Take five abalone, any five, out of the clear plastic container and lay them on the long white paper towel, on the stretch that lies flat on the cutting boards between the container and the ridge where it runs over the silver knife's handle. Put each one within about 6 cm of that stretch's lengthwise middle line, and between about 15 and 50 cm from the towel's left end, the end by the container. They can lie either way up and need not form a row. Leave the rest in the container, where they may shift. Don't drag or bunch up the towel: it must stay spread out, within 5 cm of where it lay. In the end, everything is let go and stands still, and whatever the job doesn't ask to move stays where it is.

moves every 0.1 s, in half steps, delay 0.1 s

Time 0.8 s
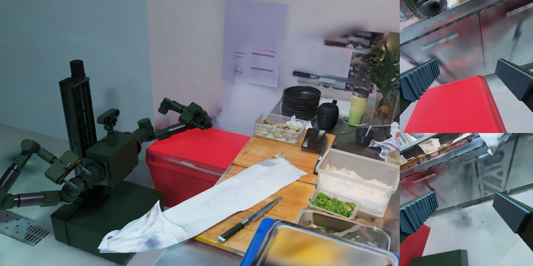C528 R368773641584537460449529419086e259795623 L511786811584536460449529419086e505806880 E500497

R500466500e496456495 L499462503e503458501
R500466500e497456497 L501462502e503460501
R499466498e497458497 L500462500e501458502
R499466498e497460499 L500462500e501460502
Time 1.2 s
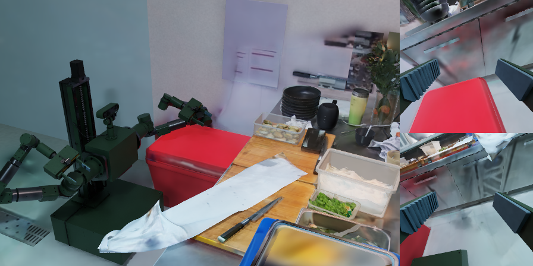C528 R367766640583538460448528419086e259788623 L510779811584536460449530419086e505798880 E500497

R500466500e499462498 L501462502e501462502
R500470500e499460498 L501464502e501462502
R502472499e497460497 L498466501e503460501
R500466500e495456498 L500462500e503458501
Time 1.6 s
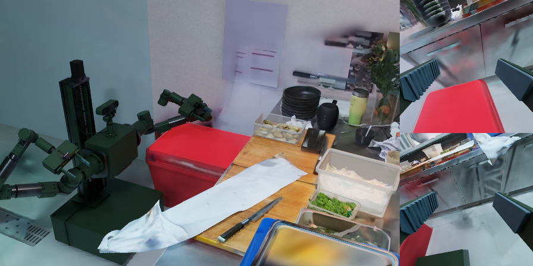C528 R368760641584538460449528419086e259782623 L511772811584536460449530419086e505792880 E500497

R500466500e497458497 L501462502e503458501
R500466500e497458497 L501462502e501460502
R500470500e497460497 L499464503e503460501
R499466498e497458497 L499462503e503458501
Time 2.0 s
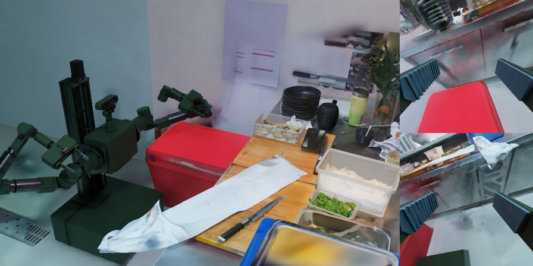C528 R368753641584537460449528419086e259774623 L511765811584536460449530419086e505785880 E500497

R499466498e497458497 L500464500e503458501
R500470500e497458497 L500464500e503460501
R500466500e497456497 L501462502e503458501
R500466500e497458497 L501462502e503458501
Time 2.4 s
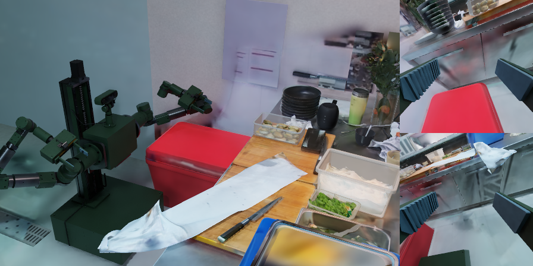C528 R368745641584538460449528419086e259767623 L510758811584536460449530419086e505778880 E500497

R500466500e498460496 L500462500e501458502
R501470497e497460497 L498464501e503460501
R499466498e497458497 L499462503e503458501
R500466500e497460497 L501464502e501460502
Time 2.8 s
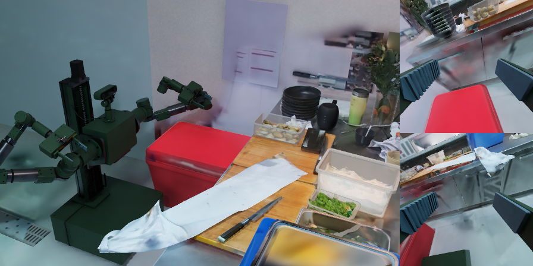C528 R368738641584537460449528419086e259760623 L510751811584536460449530419086e505770880 E500497

R500470500e497460497 L500464500e503460501
R499468498e497458497 L500460500e503456501
R500466500e497460497 L501462502e501460502
R500466500e499460498 L499462503e501460502
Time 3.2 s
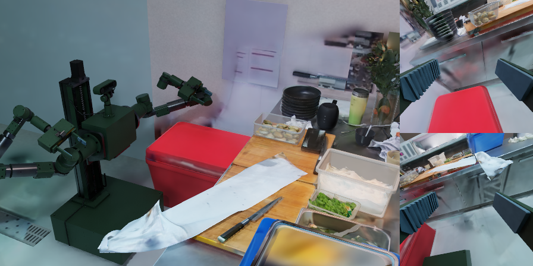C528 R367731640584537460449528419086e259753623 L511744811584536460449530419086e505763880 E500497

R502470499e497460497 L499464503e503460501
R500466500e497458497 L500462500e503460501
R499470498e496460495 L500464500e503460501
R500466500e496456495 L501462502e503458501
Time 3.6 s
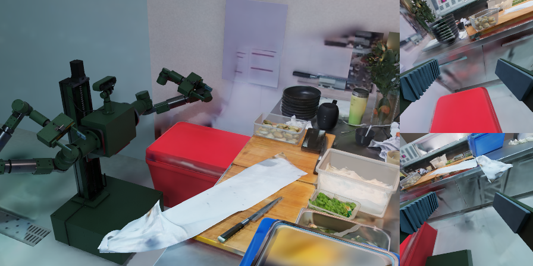C528 R368724641584538460449528419086e259746623 L511737811584536460449530419086e505757880 E500497

R500466500e497458497 L501462502e503460501
R500466500e497460497 L501462502e501458502
R500470500e497460497 L499464503e501460502
R499466498e497458497 L498464501e503458501
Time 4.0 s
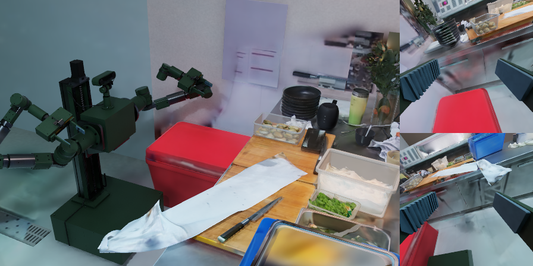C528 R368717641584538460449528419086e259739623 L511730811584536460449530419086e505750880 E500497

R499466498e497460497 L500462500e503458501
R500466500e497460499 L501462502e501460502
R500470500e497460497 L501464502e501462502
R500468500e497458497 L500462500e503458501
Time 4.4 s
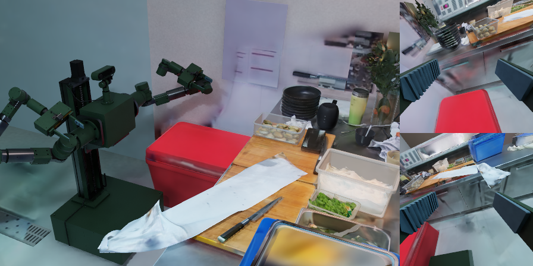C528 R367710641584537460449528419086e259732623 L511723811584536460449530419086e505743880 E500497

R500466500e497460497 L500462500e501458502
R501470497e497462497 L499464503e503462501
R499466498e497458497 L499462503e503460501
R500466500e498460496 L500464500e501460502
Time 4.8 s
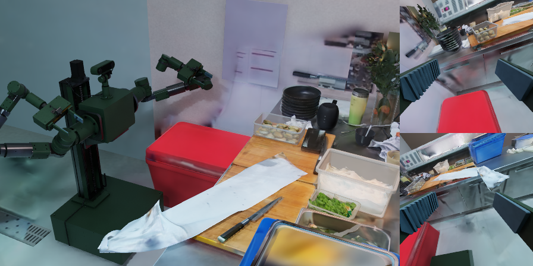C528 R368703640584537460449528419086e259725623 L510716811584536460449530419086e505735880 E500497

R500470500e497460497 L501464502e503462501
R500466500e497458497 L501462502e503458501
R500466500e497458497 L500462500e501458502
R501470497e496460495 L498466501e503460501
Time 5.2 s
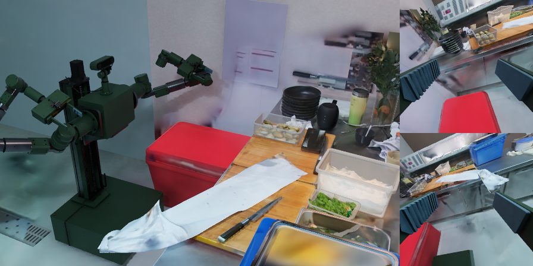C528 R368696641584537460449529419086e259718623 L511709811584536460449529419086e505729880 E500497

R499466498e496458495 L501462502e503458501
R500466500e497458497 L501462502e503460501
R500470500e497458497 L499464503e503458501
R500466500e496456495 L500462500e503456501
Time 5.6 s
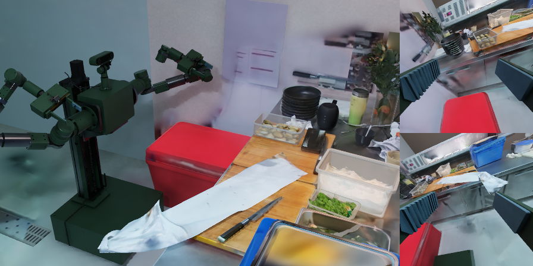C528 R368689641584538460449528419086e259712623 L511702811584536460449530419086e505722880 E500497

R500480500e497472497 L500476500e503472501
Re494488496 L499492503e503488501
Re497492497 Le503492501
Re497496497 Le501496502
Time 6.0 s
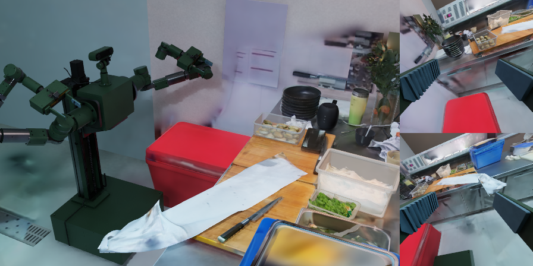C528 R368686640583538460448528419086e259707623 L510699811584536460449530420086e505718880 E500497

Re497496497 Le501494502
hold
hold
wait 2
E740659
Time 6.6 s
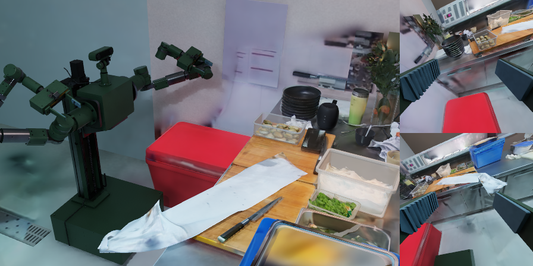C528 R368686640583538460448528419086e259707623 L510699811584536460449530420086e505718880 E505501

E740659
E697616
E626546
E555508
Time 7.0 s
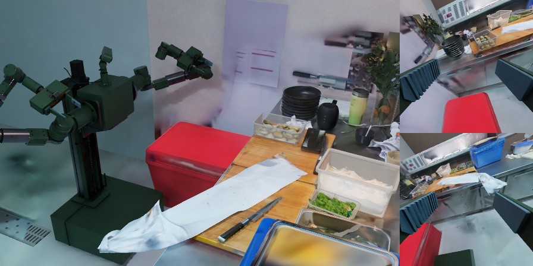C528 R368686640583538460448528419086e259707623 L510699811584536460449530420086e505718880 E538527

E512501
hold
hold
L503506523504500511500
L504514547509500519500
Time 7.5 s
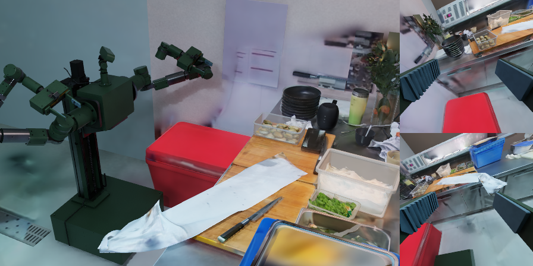C528 R368686640583538460448528419086e259707623 L510699811584538460448530420086e504718882 E548529

L506522577514500532500e463494591
L508530597519500541500e450494611
L510532618520498545500
L510534624522498551500
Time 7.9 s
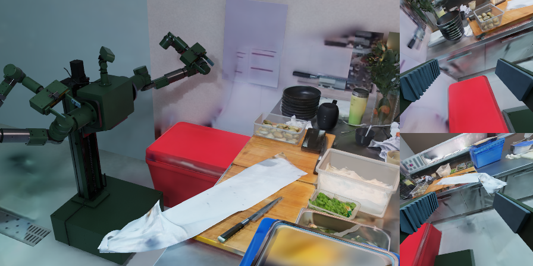C528 R368686640583538460448528419086e258707623 L512705829571562466441526423086e497718898 E548529

L508536628524498552500e452500575
L507536625523498552500e449496574
L507534625522496551500
L507534621523498549500
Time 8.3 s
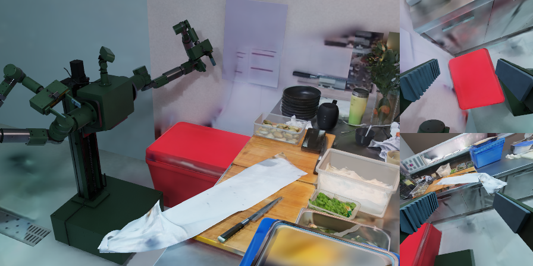C528 R368686640583538460448528419086e259707623 L514713855542589481434515427086e488718912 E548529

L505528609519498543500
L504522597515498537500
L504516578511498531500
L503512564511498524500
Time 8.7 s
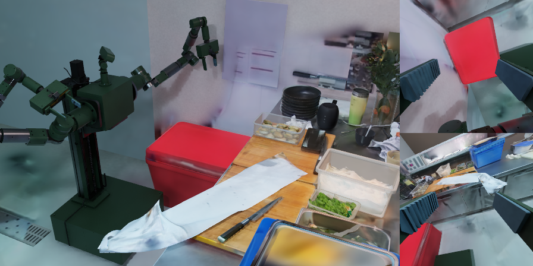C528 R368686640583538460448528419086e259707623 L515720877512599495431505428086e476711923 E548529

L503508545508498517500
L500504530504498511500
L500502515502500505500
hold
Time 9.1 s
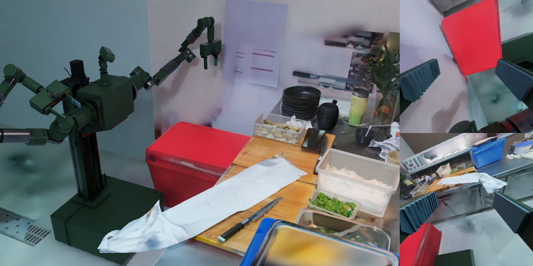C528 R368686640583538460448528419086e259707623 L516722886501600500431501427086e472706925 E548529

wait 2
B504498496
B509495493
B513493490
B516491489
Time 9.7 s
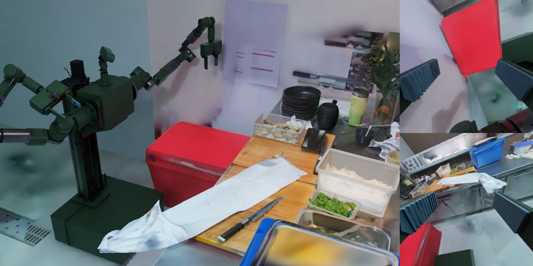C528 R367686640583538460448528419086e258707623 L517722884501600500431501428086e473705924 E548529

B517490489
B517490488
B517490488
B517490488
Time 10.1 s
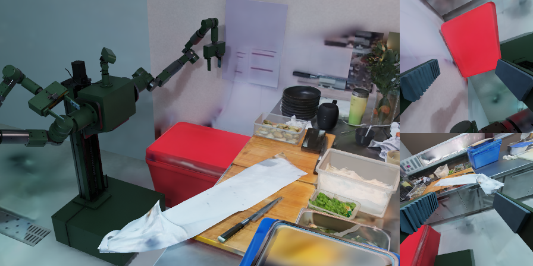C528 R367686636582538458446528420086e258707621 L522722877501600500429501429086e478705918 E548529

B517490488
B517490488
B517490488
B517490488
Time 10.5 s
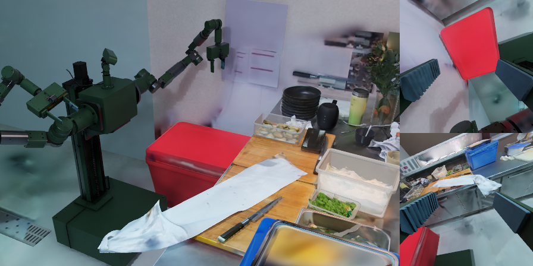C528 R367686631581538456445528422086e257707620 L527722869501600500428501431086e484705911 E548529

B517490488
B517490489
B517490489
B517491488
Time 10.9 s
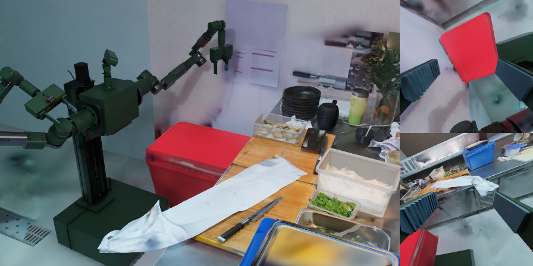C528 R366686627580538454443528423086e256707618 L532722861501600500426501432086e490705904 E548529

B517491488
B517491488
B517490488
B517490488
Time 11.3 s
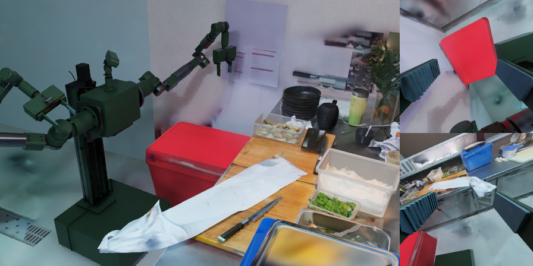C528 R366686623579538453441528424086e256707616 L537722853501600500425501434086e496705897 E548529

B517490488
B517490488
B517490488
B517490488
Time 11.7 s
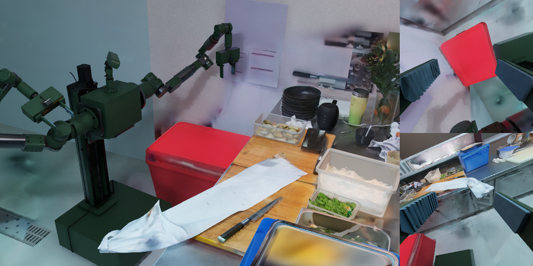C528 R365686619578538451439528426086e255707615 L541722845501600500423501436086e501705890 E548529

B517490488
B517491488
B517491488
B517491488
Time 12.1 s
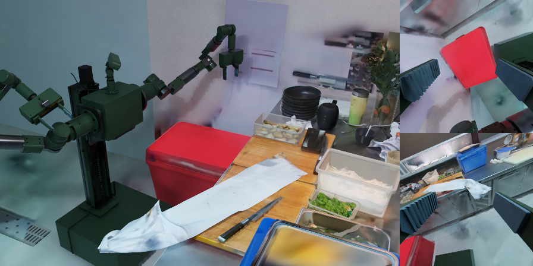C528 R364686615577538449438528427086e254707613 L545722837501600500422501438086e507705882 E548529

B517490488
B517490488
B517490489
B517490489
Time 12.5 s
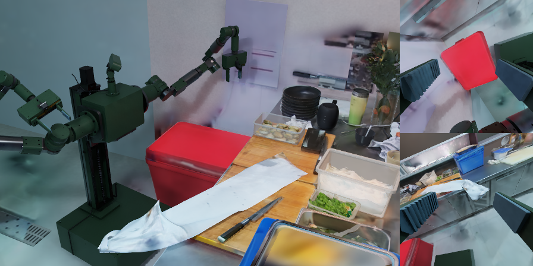C528 R363686610576538447436528429086e253707611 L550722829501600500420501439086e512705875 E548529

B517491488
B517491488
B517491488
B517490488
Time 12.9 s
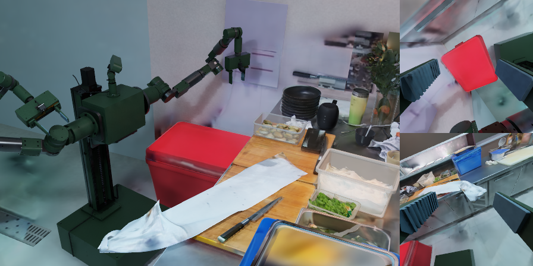C528 R363686606575538446434528430086e252707610 L553722820501600500419501441086e517705867 E548529

B517490488
B517490488
B517490488
B517491488
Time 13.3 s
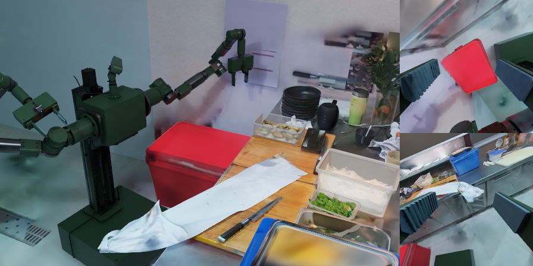C528 R361686602573538444433528431086e251707608 L557722812501600500418501443086e522705860 E548529

B517491488
B517491488
B517490488
B517490488
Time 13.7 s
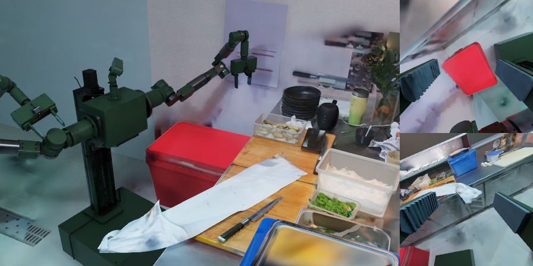C528 R360686598572538442431528433086e250707606 L561722803501600500416501445086e526705852 E548529

B517490488
B517490488
B517491489
B517491489
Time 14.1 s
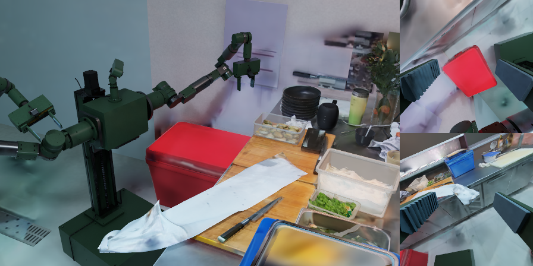C528 R359686594571538441430528435086e249707605 L564722794501600500415501447086e531705844 E548529

B517491488
B517491488
B517490488
B517490488
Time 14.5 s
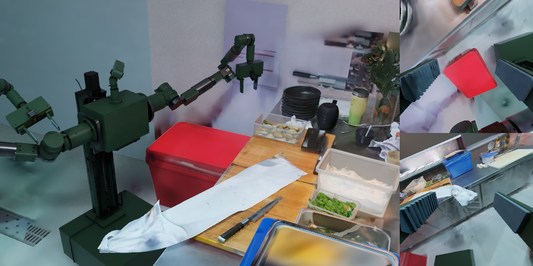C528 R358686590569538439428528436086e248707603 L567722786501600500414501449086e535705836 E548529

B517490488
B517491488
B517491488
B517491488
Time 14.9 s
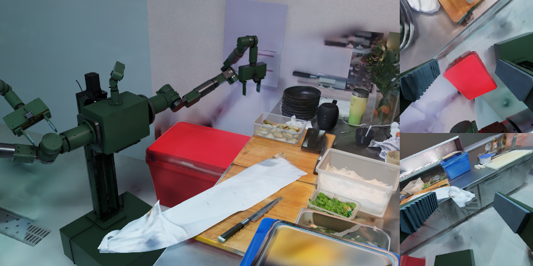C528 R356686586568538437427528438086e247707602 L570722777501600500413501451086e539705828 E548529

B517491488
B517490488
B517490489
B517490488
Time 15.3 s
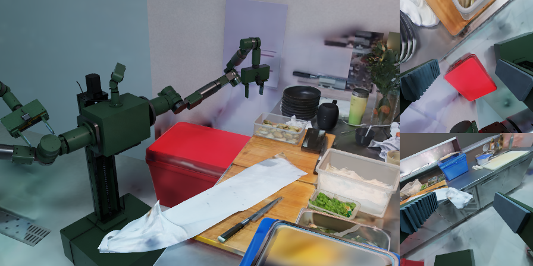C528 R355686582567538436426528440086e246707600 L573722768501600500412501453086e543705820 E548529

B517491488
B517491488
B517491488
B517491488
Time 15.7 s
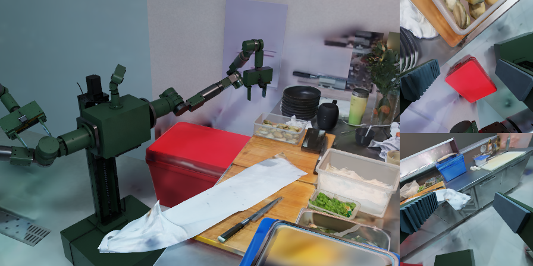C528 R353686578565538434424528441086e245707599 L575722759501600500411501455086e547705812 E548529

B517491488
B518491488
B518491488
B518490488
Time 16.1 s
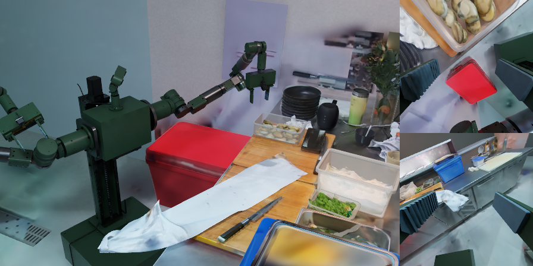C528 R351686574564538433423528443086e243707597 L578722750501600500410501457086e550705803 E548529

B517490488
B517490488
B517491488
B517491488
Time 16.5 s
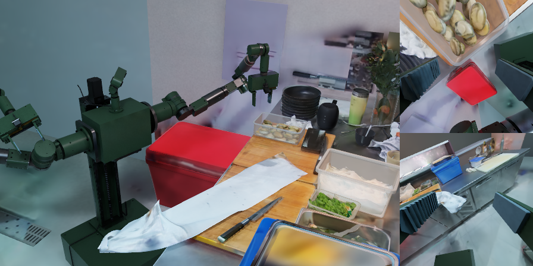C528 R349686570562538432422528445086e242707596 L580722741501600500409501459086e554705795 E548529

B517491488
B517491488
B517491488
B517491489
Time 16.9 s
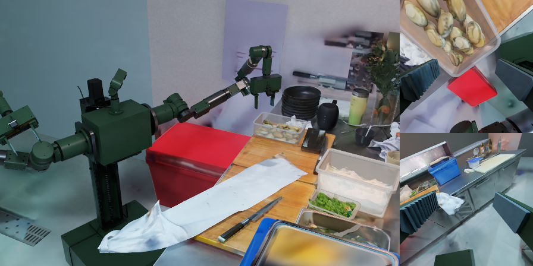C528 R348686567560538430420528447086e241707595 L582722732501600500408501461086e557705786 E548529

B517491488
B517491488
B513493491
B509495495
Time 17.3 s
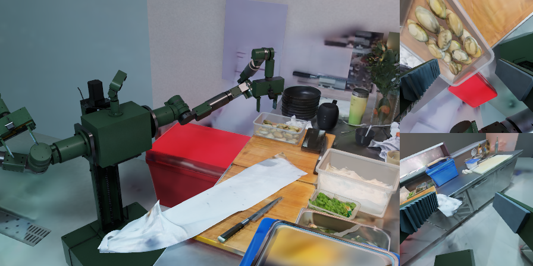C528 R346686563559538429419528448086e240707593 L584722723501600500407501463086e560705778 E548529

B505498498
hold
hold
hold
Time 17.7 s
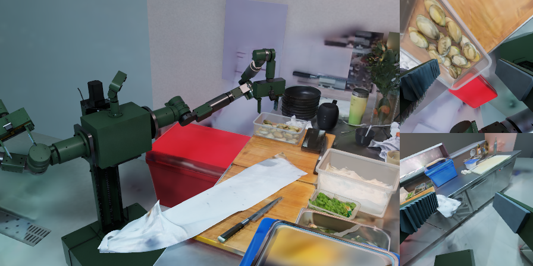C528 R345686562558538428419528449086e239707593 L584722720501600500407501464086e561706775 E548529

hold
L520512501500506500470
L538524503500510500470
L562538506502514502486
L578546507502520502500
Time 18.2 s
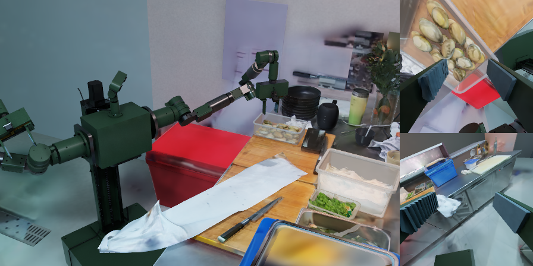C528 R345686562558538428419528449086e239707593 L590725721501600500405500470059e561707775 E548529

L564560506500516500500e498510508
L544566504500512500500e497514518
L524560503500506500500
L506556502
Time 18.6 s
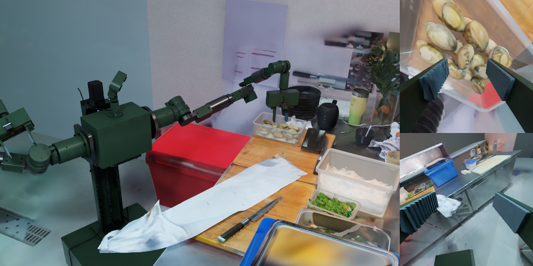C528 R345686562558538428419528449086e239707593 L602737721500600500402500481057e561710776 E548529

L500544500
L500530500
L500514500
hold
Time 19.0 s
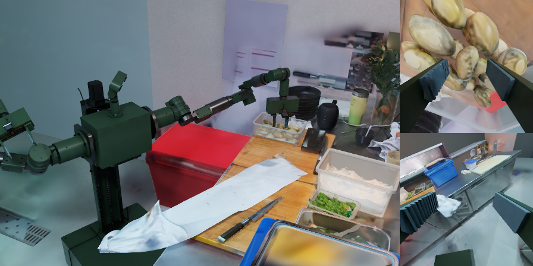C528 R345686562558538428419528449086e239707593 L602745721500600500402500482057e561714779 E548529

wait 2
L500502500
L500504502
L500504502
L500504500
